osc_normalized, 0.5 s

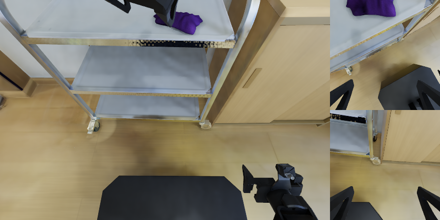R 299 -279 -213, 83 -8 -55, 0 -99 14, 99. L 526 63 141, 37 -21 -90, -50 -87 0, 99. Base. Camera 219 27 289, 51 1 -86, 1 -100 0

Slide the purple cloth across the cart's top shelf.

[0.000, 0.000, 0.000, 0.000, 0.000, 0.000, -0.98, 0.000, 0.000, 0.000, 0.000, 0.000, 0.000, -0.99, 0.157, -0.033, -0.004]
